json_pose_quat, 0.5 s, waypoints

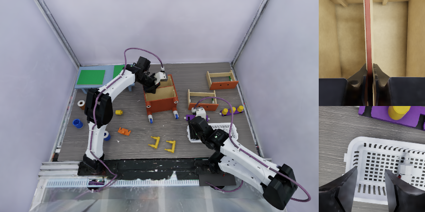R 181 -217 72, 67 7 -74, 16 -99 5, 39. L 421 7 112, 11 -62 -78, -99 -14 -3, 8. Camera -164 -24 929, 51 0 -86, -1 -100 -1
{"right": {"position": [0.181, -0.217, 0.072], "rotation": [0.004, -0.928, -0.085, -0.364], "gripper": 0.039}, "left": {"position": [0.421, 0.007, 0.112], "rotation": [0.208, 0.708, -0.622, 0.263], "gripper": 0.008}}

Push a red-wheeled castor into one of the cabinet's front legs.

{"right": {"position": [0.172, -0.268, 0.078], "rotation": [0.023, -0.926, -0.087, -0.368], "gripper": 0.040}, "left": {"position": [0.422, 0.010, 0.110], "rotation": [0.200, 0.708, -0.625, 0.261], "gripper": 0.000}}
